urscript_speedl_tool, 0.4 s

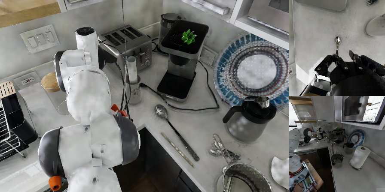R -246 698 694, -6 99 13, 76 13 -63, 50. Camera 802, 0 75 66, 100 0 0

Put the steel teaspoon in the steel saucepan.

speedl(in_tool([0.027, -0.023, 0.023, 0.00, 0.01, -0.01]), a=5)
rq_move(109)
